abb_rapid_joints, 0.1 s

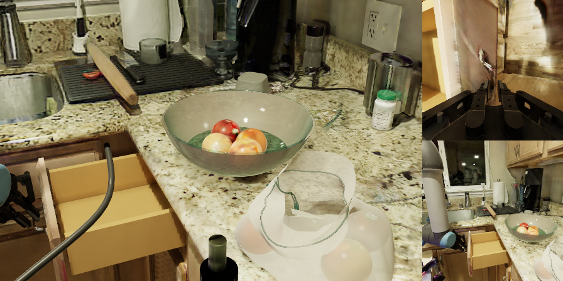R joints -141 -49 140 -200 -115 142, 317 301 -111, 48 -14 -86, -83 25 -50, 16. Camera 80 -570 488, 57 68 -46, 77 -64 0
MoveAbsJ [-140.5,-48.7,140.0,-199.5,-114.8,142.5], vmax, fine, tool0;
g_MoveTo 15.9;

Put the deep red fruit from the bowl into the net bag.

MoveAbsJ [-138.1,-60.1,142.0,-188.5,-115.4,145.2], vmax, fine, tool0;
g_MoveTo 52.7;
